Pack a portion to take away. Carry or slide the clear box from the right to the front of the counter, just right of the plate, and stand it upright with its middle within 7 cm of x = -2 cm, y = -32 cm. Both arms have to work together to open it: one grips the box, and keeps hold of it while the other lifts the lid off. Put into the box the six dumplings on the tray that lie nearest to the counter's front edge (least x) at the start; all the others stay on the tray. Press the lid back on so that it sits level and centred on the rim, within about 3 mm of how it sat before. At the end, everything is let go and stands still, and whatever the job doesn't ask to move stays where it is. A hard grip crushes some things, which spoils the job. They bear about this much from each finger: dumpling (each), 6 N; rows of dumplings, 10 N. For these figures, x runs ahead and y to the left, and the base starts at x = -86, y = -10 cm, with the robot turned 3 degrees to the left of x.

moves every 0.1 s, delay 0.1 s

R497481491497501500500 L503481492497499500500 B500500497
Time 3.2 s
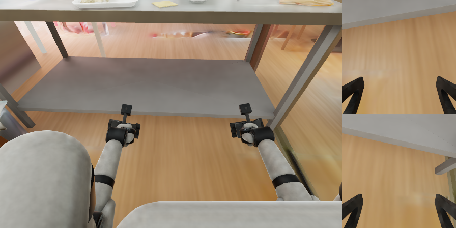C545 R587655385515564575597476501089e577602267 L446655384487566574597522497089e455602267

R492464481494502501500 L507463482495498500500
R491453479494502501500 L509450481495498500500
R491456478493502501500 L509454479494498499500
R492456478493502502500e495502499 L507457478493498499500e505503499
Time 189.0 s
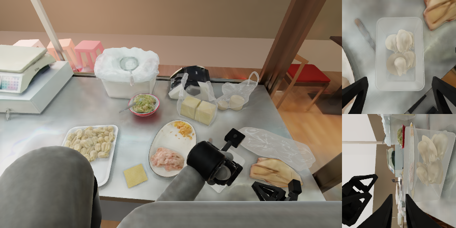C545 R571646310432503574502600497015e570606212 L544633321541582540569501428079e470609251

hold
hold
hold
hold
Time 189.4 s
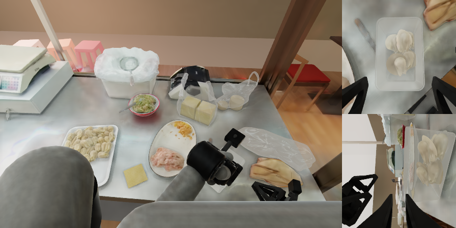C545 R571646310432503574502600497015e570606212 L544633321541582540569501428079e470609251

done
